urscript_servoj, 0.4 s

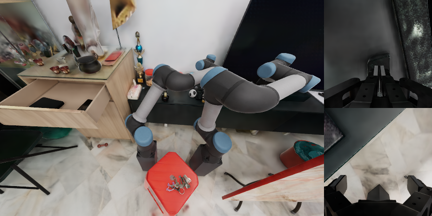R joints -238 -101 104 -94 -89 -17, 333 -531 755, 2 -1 -100, -66 -75 -1, 85. L joints -228 -49 54 -91 -93 -32, 595 -228 631, -8 2 -100, -27 -96 0, 1. Camera -328 115 1277, 68 4 -73, 8 -100 1
servoj([-4.1587, -1.7689, 1.8164, -1.6403, -1.5617, -0.2969]) # right
rq_move(0) # right
servoj([-3.9773, -0.8473, 0.9401, -1.5902, -1.6195, -0.5620]) # left
rq_move(252) # left

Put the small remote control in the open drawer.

servoj([-3.9833, -0.8686, 1.0009, -1.6299, -1.6207, -0.5679]) # left
rq_move(254) # left
